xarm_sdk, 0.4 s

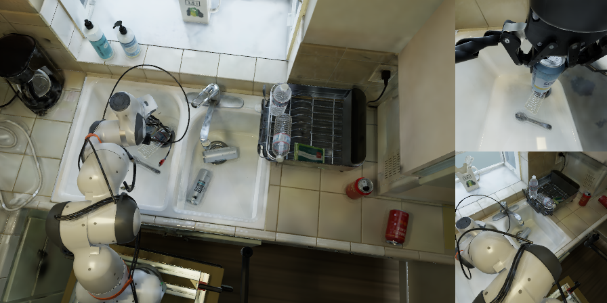R 614 138 -17, 17 3 -99, 1 -100 -3, 66. Camera 175 -305 1289, 29 6 -96, 21 -98 0
arm.set_servo_cartesian([614.4, 138.2, -17.3, -178.0, -9.7, 0.0])
arm.set_gripper_position(641)

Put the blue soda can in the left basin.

arm.set_servo_cartesian([661.0, 171.9, -79.6, -179.0, -11.1, -0.3])
arm.set_gripper_position(634)
